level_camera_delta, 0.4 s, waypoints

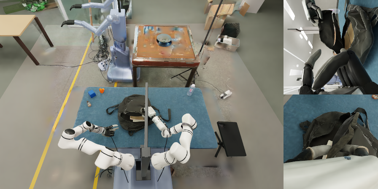R 8 1212 601, -66 75 0, -34 -29 90, 14, tips 8 106 104, -4 127 138, -16 83 83, -30 82 72, -46 85 63. L -217 1242 496, 75 4 66, -3 100 -2, 46, tips 21 87 129, 37 129 143, 36 81 84, 45 81 68, 59 83 57. Camera 1399, 0 82 57, 100 0 0

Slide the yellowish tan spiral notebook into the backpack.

R503580466531500495486t500500501i500501500 L478493495500499500522t502496504i499506501
